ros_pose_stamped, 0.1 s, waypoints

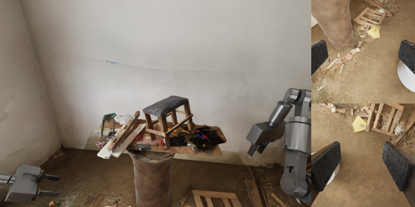R 625 -487 245, 17 6 -98, 30 -95 0, 51. L 570 490 77, 37 -67 -65, -87 -49 1, 89. Base. Head 0 23. Camera 47 2 737, 92 0 -38, 0 -100 0
right_pose: {position: {x: 0.6252, y: -0.4868, z: 0.2453}, orientation: {x: -0.984, y: -0.152, z: -0.091, w: 0.016}}
right_gripper: {position: 0.0513}
left_pose: {position: {x: 0.5704, y: 0.4900, z: 0.0766}, orientation: {x: 0.784, y: -0.457, z: 0.360, w: 0.216}}
left_gripper: {position: 0.0891}
base: {forward: 0.0000, left: 0.0000, turn_left: 0.000}
head: {pan: 0.000, tilt: 0.395}

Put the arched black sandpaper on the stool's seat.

right_pose: {position: {x: 0.6257, y: -0.4871, z: 0.2554}, orientation: {x: -0.984, y: -0.152, z: -0.091, w: 0.016}}
right_gripper: {position: 0.0502}
left_pose: {position: {x: 0.5765, y: 0.4929, z: 0.0901}, orientation: {x: 0.784, y: -0.457, z: 0.360, w: 0.216}}
left_gripper: {position: 0.0872}
